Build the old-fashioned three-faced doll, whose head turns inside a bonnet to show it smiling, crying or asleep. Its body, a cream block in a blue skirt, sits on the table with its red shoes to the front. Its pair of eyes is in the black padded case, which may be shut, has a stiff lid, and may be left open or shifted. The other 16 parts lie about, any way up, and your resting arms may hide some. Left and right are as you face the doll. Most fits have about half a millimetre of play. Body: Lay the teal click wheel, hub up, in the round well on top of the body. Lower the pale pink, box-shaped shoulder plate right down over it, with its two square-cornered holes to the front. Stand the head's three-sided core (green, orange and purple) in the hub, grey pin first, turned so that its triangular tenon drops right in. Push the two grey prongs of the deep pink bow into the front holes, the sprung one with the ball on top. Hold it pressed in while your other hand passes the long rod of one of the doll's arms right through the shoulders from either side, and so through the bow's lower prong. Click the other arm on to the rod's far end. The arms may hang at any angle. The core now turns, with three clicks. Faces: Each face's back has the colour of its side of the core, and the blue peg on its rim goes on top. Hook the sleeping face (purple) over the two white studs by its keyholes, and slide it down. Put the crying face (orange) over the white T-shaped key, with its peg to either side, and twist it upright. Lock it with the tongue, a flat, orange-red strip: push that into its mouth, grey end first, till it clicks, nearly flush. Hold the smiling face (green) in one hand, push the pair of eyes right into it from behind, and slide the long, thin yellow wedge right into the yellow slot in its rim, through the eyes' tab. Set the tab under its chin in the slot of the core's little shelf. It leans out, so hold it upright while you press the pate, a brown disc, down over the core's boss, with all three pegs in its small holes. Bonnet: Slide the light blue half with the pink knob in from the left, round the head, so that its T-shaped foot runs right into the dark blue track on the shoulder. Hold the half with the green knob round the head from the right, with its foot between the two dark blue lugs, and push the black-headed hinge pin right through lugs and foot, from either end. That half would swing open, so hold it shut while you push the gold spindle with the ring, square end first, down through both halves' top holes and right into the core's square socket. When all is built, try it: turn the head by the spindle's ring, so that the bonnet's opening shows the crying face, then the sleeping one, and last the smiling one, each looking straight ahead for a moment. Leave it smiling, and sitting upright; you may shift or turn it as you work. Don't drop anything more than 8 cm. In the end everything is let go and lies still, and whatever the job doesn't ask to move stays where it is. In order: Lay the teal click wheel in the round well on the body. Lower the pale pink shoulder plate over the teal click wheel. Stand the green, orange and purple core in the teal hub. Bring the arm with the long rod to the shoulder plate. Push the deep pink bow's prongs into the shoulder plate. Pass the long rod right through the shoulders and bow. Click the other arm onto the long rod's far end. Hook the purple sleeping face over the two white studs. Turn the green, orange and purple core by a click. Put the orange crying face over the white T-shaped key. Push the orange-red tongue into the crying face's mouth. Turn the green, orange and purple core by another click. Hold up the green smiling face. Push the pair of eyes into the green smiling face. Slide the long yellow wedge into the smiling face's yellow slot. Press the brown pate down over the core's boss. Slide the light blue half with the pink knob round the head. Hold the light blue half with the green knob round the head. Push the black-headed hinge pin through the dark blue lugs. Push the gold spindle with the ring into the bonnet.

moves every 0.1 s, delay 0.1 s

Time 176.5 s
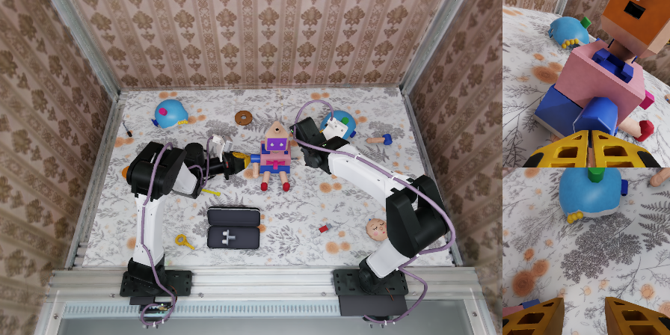C561 R547709381527574562581518444027 L491726382595510530531451419000

R534530495481514501500
R537531495481516501500
R537532494480516502500
R531532492481514502500
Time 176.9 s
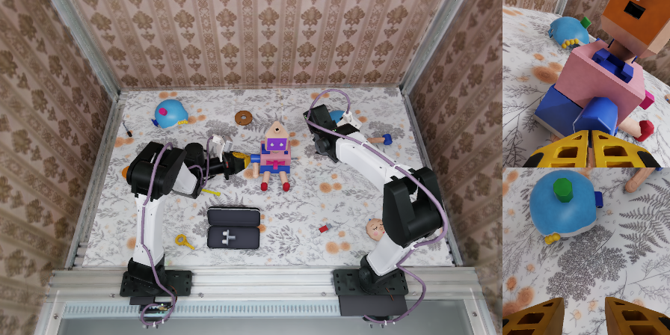C561 R557710387532578553570519431027 L491726382595510530531451419000

R536532492480516503500
R537532491480517504500
R529531490481514503500
R533532490480516504500
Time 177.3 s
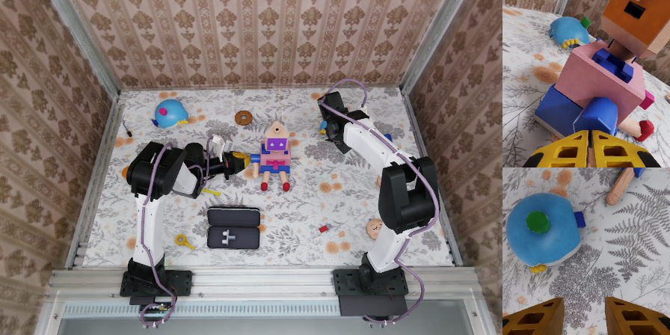C561 R568711393535582545556520420027 L491726382595510530531451419000

R533533489479518505500
R526532488480514505500
R531535488480517505500
R532537487479518506500
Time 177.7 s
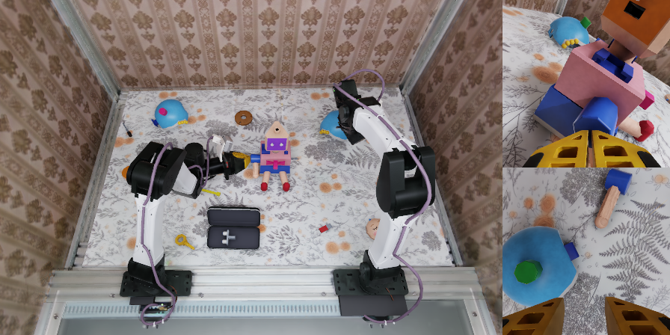C561 R578712398537586536541520411027 L491726382595510530531451419000

R525535488480515506500
R528538488480516507509
R525540487479516507509
R523540491479515507505
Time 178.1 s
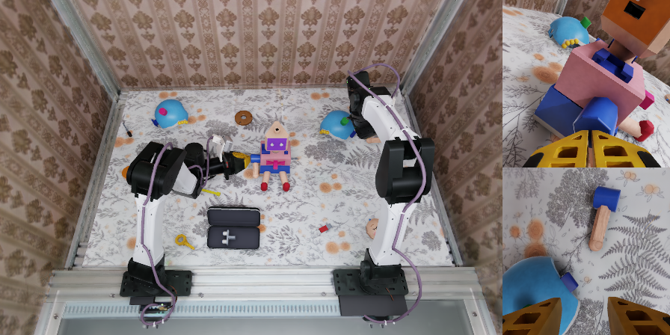C561 R586714403537588529528519406031 L491726382595510530531451419000

R521542487479514507500
R516541481479512506500
R511538478479510506500
R507536478480508506500
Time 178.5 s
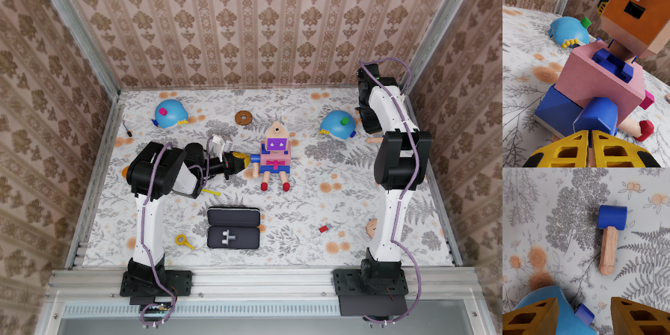C561 R594718411536591521513518402035 L491726382595510530531451419000

R505536477480507505500
R505536474480506505500
R505536474480506505500
R505536474481506505500
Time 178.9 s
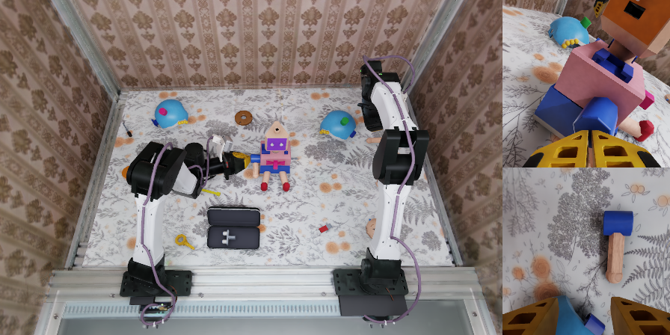C561 R597719413535592518507517402035 L491726382595510530531451419000

R505535475481506505500
R503535473481505504500
R501534472481504504500
R499534470481503504500
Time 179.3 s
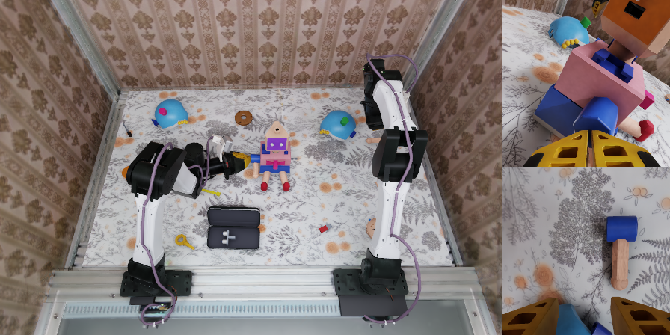C561 R599720415534592517503517401035 L491726382595510530531451419000

R498533470482502504500
R498532471482502504500
R499532471482502504500
R499532471482502503500
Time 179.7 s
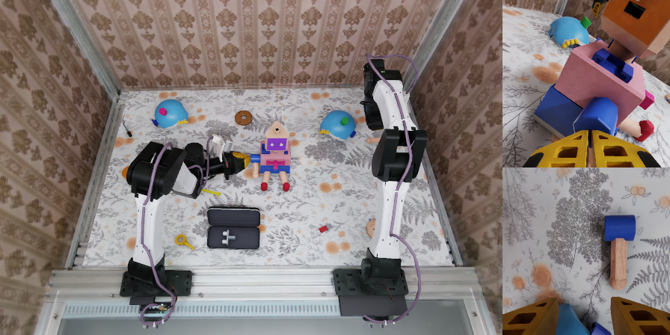C561 R599721414534593515502516401035 L491726382595510530531451419000

R499529473483502503500
R499519477487501502500
R498508482491500501500
R499500488495500501500
